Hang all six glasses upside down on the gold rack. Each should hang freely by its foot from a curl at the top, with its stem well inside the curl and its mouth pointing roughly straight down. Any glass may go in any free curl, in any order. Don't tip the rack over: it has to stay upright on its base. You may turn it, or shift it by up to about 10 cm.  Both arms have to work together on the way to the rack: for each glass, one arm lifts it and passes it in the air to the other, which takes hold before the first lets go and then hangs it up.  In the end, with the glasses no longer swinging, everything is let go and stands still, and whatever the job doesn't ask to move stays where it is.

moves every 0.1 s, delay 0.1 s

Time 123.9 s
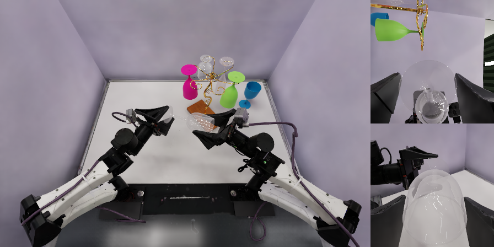C559 R508620325417471547546511588071 L481628342552494585481402504069

R501497500 L500497499500500501485
R500497500 L500497499500500501485
R500497500 L500497499
R500497500 L500497499
R500498500 L500498499
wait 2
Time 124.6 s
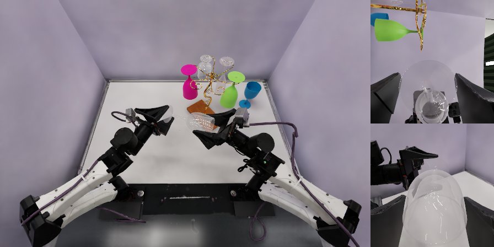C559 R508620325417470547546511588071 L481627342552494585482402504069

hold
hold
R501500501500500500515
R501500501500500500515
R501500501500500500514
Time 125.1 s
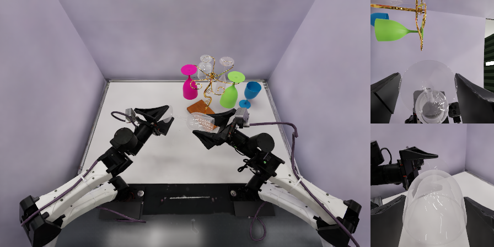C559 R509617324418467546545510589084 L481629342552496585484401506069

R499508501498500497500 L499495500
R497515502496500495500 L499490500503500497490
R497516502496500495500 L499490500503500497490
R497516503496500495500 L500490500503500497490
R503517501496501495500 L500490499503500497490
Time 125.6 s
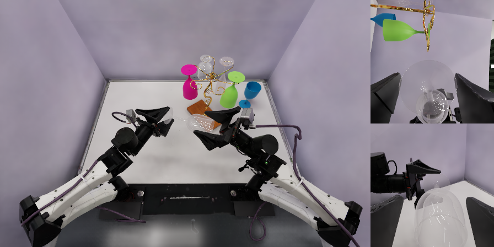C559 R510615323419464545545509589085 L481630342552498585485401507069

R509516498497501496500 L500491500503500497490
R515516494498500497500 L500494500502500498490
R519518492 L499496501
R521522491498500498500 L500500500
R518526491496499497500
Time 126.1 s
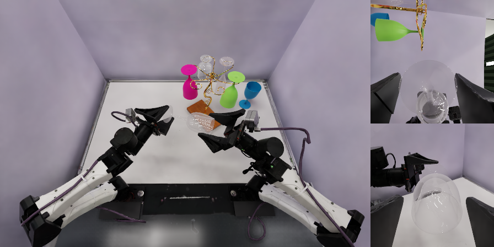C559 R515615321419464546546507588085 L481627342552494585482402504069

R517529492494499496500 L495499501502497502490
R517531493493499495500 L490496503503495504490
R521534498492503492500 L483492505508491513490
R523538503491506489500 L477487508512487521490
R529543519486514483500 L482485510516488533490
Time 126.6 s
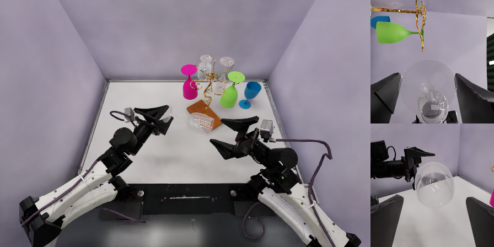C559 R525618317420465548550505586085 L480626342550493586487401499069

R535546531482520479500 L490488511517490541490
R543541543476527479500 L508497510517496548490
R549533548473531481500 L521506511516500552490
R553533554468533485500 L538510509516507553490
R558536560465537487500 L550514506516512553490
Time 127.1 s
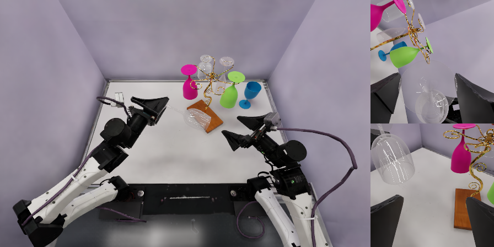C559 R542627332438495578578509562085 L481615346548491587533410472069

R564538563465538489500 L561511499518518551490
R566536562466537490500 L565510496520521549490
R568535562468535491500 L565501493525522545490
R568534561469533492500 L566499494527523543490
R564535560472528493500 L564502494529522540490
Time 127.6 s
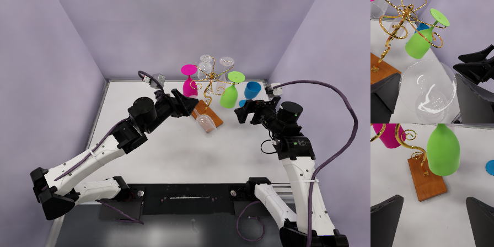C559 R562637355473534590596517522085 L505616348567502574562443446069

R561535559474525493500 L563504493529522538490
R556537559478520493500 L552506492527519532490
R551534558481517493500 L543506491524517527490
R545531557485512492500 L528507491519513521490
R540530556486509491500 L518505492514509516490
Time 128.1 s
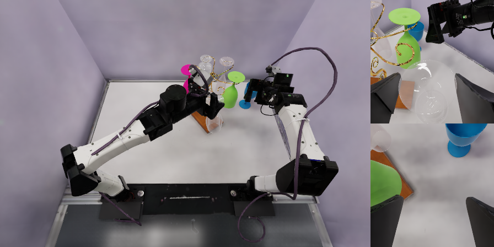C559 R582652381499564577599513491085 L528615348581507558558487420069

R533528547489506492500 L508505492509506511490
R528525540491504492500 L503504493505504508490
R522519527493502493500 L501505493502503506490
R518513519495502494500 L500505494501502505490
R514508509497502495500 L501504494500502504490
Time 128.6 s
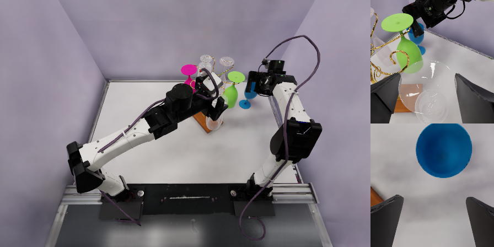C559 R591663400507573568599504486085 L531615347583508554555500416069

R511504502498502496500 L501504494500502504490
R510502499499502497500 L501504494500502503490
R509501499499502498500 L500503496
R509501500 L500503498
R508501500
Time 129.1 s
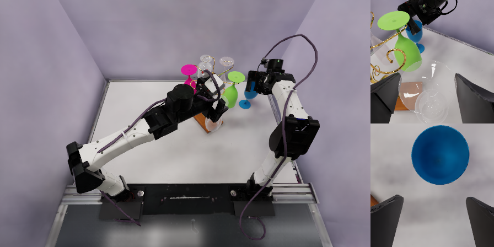C559 R592664401508574567599502486085 L531616346584511553553502415069

R508502500
R505503500
R502503500
hold
hold
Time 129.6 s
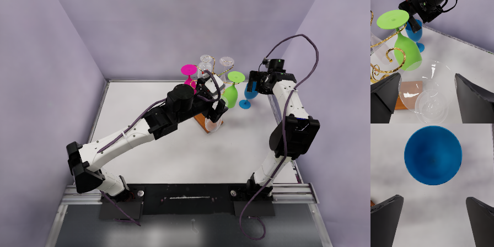C559 R594664401510574566599500484085 L531616346584511553553502415069

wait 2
L502505508499499502490
L505509517498497503490
L505509516498497503490
L503508513498498503490
L499505509
L496499507
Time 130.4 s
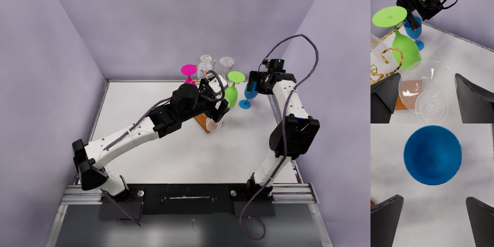C559 R594664401510574566599500484085 L534619347584514553553502415069

L497497507
L497497507
L504493511501499498490
L512490514502499496490
L526495519
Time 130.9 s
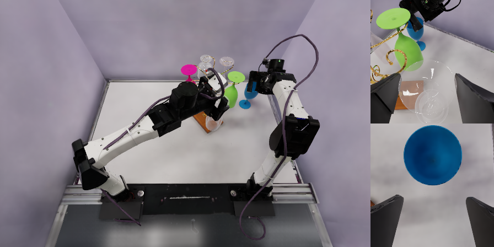C559 R594664401510574566599500484085 L534617350583513554554502416069

L535499521501501499490
L538500526500501499490
L536500529500500499490
L526502531499498500490
L517503534498495501490
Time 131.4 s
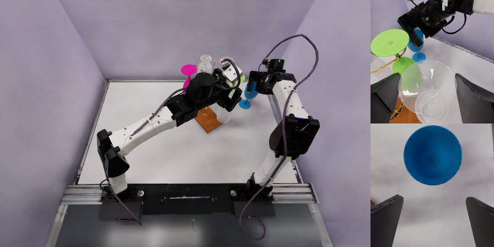C559 R594664401510574566599500484085 L547616359584511553554502416069

L501504534497493502490
L489505533496492503490
R499506508 L482506528496493504490
R498512517 L482505525496494504490
R498512516 L478492518500495501490
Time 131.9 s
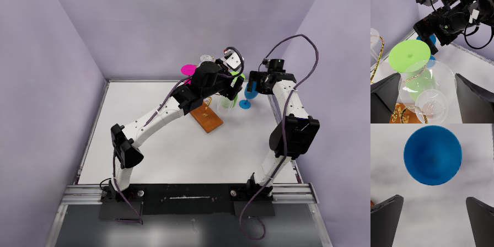C559 R594665402510575566599500484085 L547616371580513559559502419069

R499509513 L474482512503496499490
R499502507 L473485507504496498490
R499496506503500499500 L471486503505496497490
R499495506503500499500 L471487496505497496490
R499495506503500499500 L474482492506498494490
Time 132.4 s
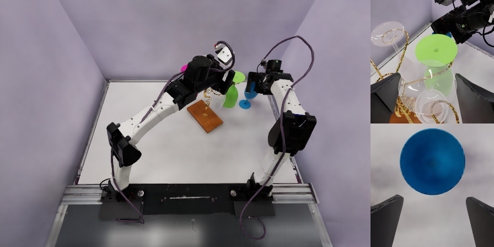C559 R595669404510576564599500484085 L539617378576515564564503423069

R500501509 L481479485506500493490
R500506512 L487478479506502493490
R502516518 L492481475505503494490
R503524522 L496484472504504495490
R503527522 L496486474504504496490
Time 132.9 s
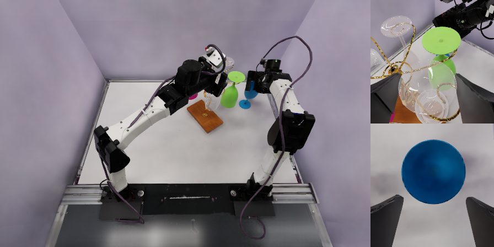C559 R595670408511574566599500484085 L533616375575512565565503424069

R503525521 L498488474504504496490
R503517517 L498489475504503496490
R502511515 L498489477504502497490
R501504510 L500488478503502497490
R501501506 L501488478503502497490
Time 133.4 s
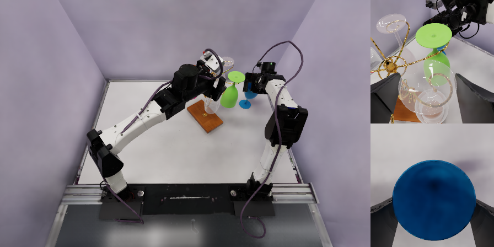C559 R596679414510575565599500484085 L532615369577511563563503422069

R500500503 L508498483501502499490
L515509487499501501490
R500502501500500500480 L518509490499502501490
R500503500499500500480 L520508493499502501490
R500503500499500500484 L515506505
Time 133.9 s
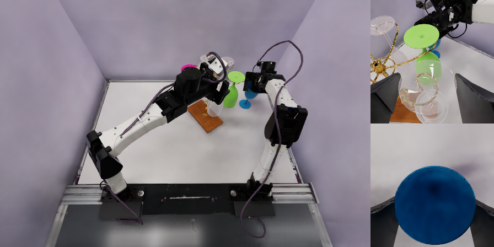C559 R596678415511574566599500484082 L536615365579511560560503420069

R500503500499500500484 L509503514500499501490
R500503500499500500484 L503501516500497500490
R500503499 L500501516499496500490
R499502499 L498501511499496500490
R499503499 L498499506499498499490
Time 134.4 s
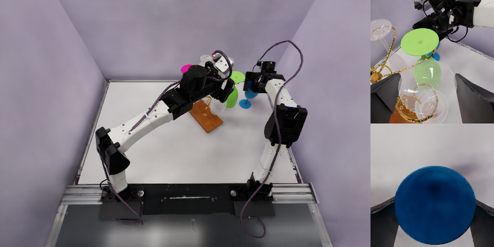C559 R596678416511574566599500484082 L539616369579511560560503420069

R500502499 L499500502
R500502498
R500502498 L499500501
R500502498 L498500502
R499502498 L498500502
R499502498 L498500502
R499502498
R500502498
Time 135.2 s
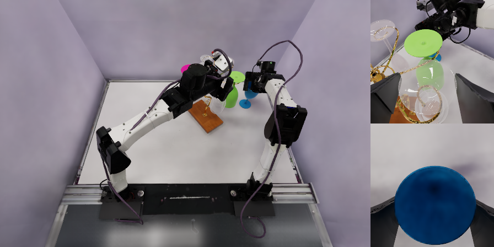C559 R596678416511574566599500484082 L539616370579511561561503421069

R500502498
R500502498
R500502498
R500502498
R500502498
R500502498
R500502498
R500502498
R500502498
R499502498
R499502498
R499502498
R500502498
R500502498
R500502498
R499502499
R499502499
R500493498 L500510500499500502490
R500484496500500500490 L500519500497500504490
R499468489504501500490 L500525500496500505490
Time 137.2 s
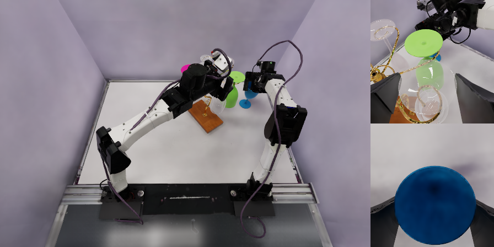C559 R596678416511574566599500484082 L539616370578511561561502421069

R499452483508502499490 L500528500496500505490
R497433470517503499490 L500522499497500504490
R496414462526504498490 L500515499498500503490
R496399459537505497490 L500506499
R496389464545505496490 L500504499
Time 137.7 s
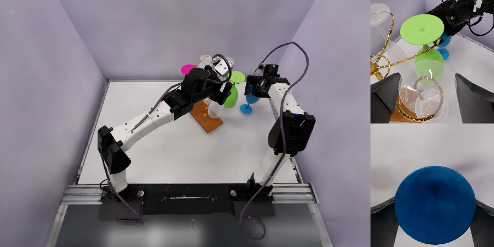C559 R594671401511574566599500483082 L539623370578517561561502421069

R495392467549504495490 L500503499500500501516
R494398467549503494490 L500503499500500501516
R491405469548501494490 L500494499501500499515
R488407469548500494490 L500487499502500498500
R485408468549498494490 L501470499505499495500
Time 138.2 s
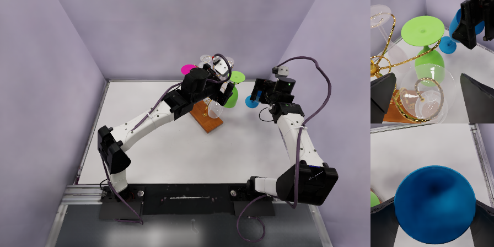C559 R590646381515541590598502483082 L539622370577516561562502421084

R484409465549497495490 L501454500507498492500
R481411462549495496490 L501432505511495486500
R479411459550494497490 L502421509512491482500
R473413456549490499490 L497420513510489478500
R469416452549487501490 L493425516507487474500
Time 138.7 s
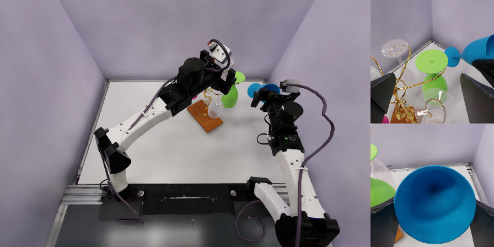C559 R583628366510498599599504490082 L537601372574497567567501426084

R464419450547483503490 L483437509499490471500
R461424447546480505490 L473441502494493468500
R459431449541477506490 L463456491487498467500
R459436449538475507490 L451461480483502466500
R460446454532474507490 L442473470480504466500
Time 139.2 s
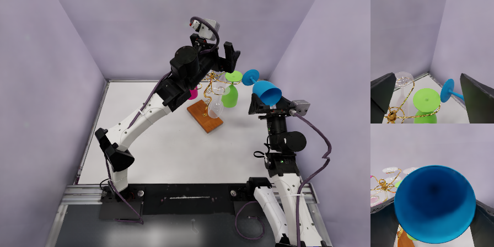C559 R570611351493457590599507512082 L531581375562476575571476434084

R461453455528473506490 L441484465479506467500
R465458459524475505490 L451502466479507470500
R468462461520476505490 L462520471478509473500
R471466465517478504490 L473535476477510475500
R474470469515480504490 L478542479477510476500
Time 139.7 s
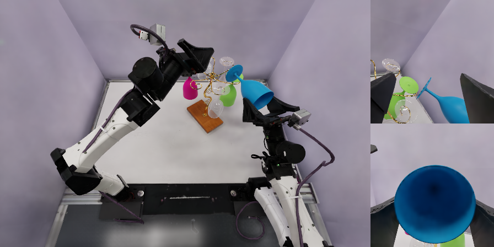C559 R556603341471440575591508541082 L508577362555472579552438442084

R477474473512482503490 L483541477478511475500
R478478477510482503490 L485536475480512474500
R478481481508483502490 L490531475481514474500
R478482483507483502490 L495528476482515474500
R478482483507483502490 L503524478483516476500
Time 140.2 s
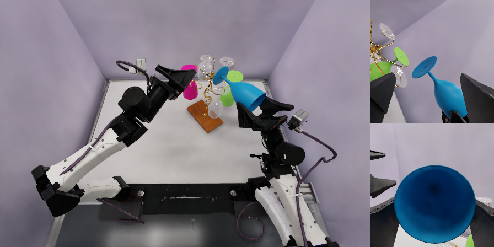C559 R548601337458437565580507559082 L499593354555477580526413458084

R480481482507483502490 L510523480484517479500
R482479482507484502490 L514518483486517482500
R482478482507485502490 L516515484487517484500
R484477482507487502490 L516512485489515486500
R486474482508488503490 L516510486490514488500
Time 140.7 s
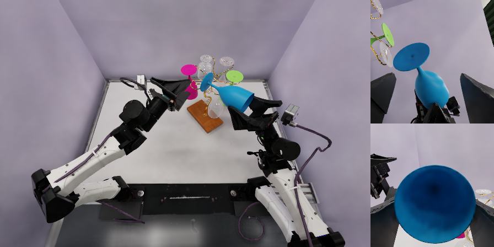C559 R540603337446440559568510573082 L499600349560477577498404472084

R493471483509492503490 L516510487491513490500
R498469483510495504490 L517510487492513492500
R501468483511497504490 L516511490494511496500
R502468482512498504490 L515512492495508499500
R503468483512499504490 L514512494496507501500
